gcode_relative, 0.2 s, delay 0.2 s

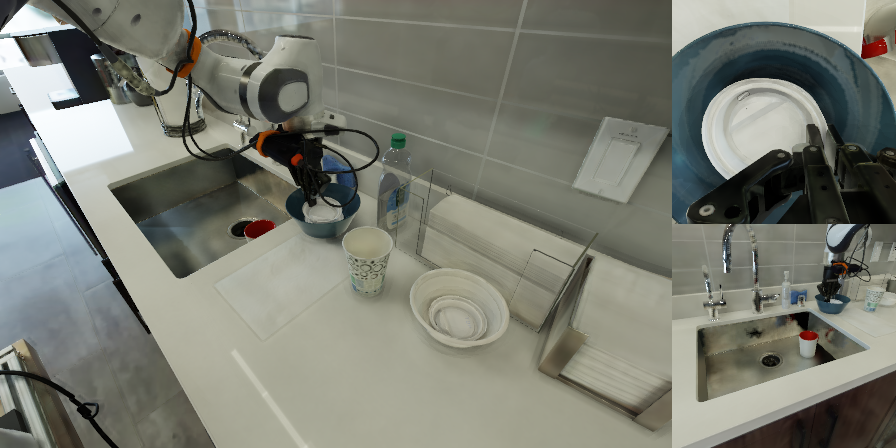R 678 23 59, -2 0 -100, 10 100 -1, 9. Camera 237 -467 497, 58 54 -62, 66 -75 -4

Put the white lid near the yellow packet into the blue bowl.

G91 G1 X0.2 Y0.1 Z0.4 A0.0 B0.0 C0.0 S0.0
